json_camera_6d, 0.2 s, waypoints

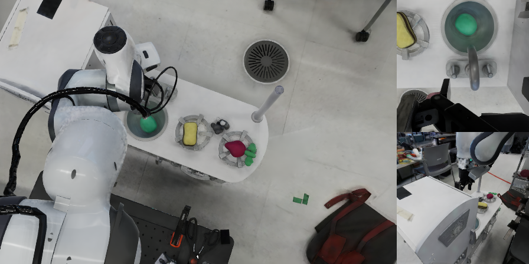R -183 -134 1077, 0 18 98, -94 -35 6, 86. Camera 1302, 0 -17 -99
{"arm": {"position": [-0.183, -0.134, 1.077], "rotation": [-0.353, 0.921, -0.165, -0.936, -0.348, 0.059], "gripper": 0.086}}

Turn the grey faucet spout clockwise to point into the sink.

{"arm": {"position": [-0.181, -0.136, 1.078], "rotation": [-0.339, 0.926, -0.163, -0.941, -0.333, 0.063], "gripper": 0.086}}
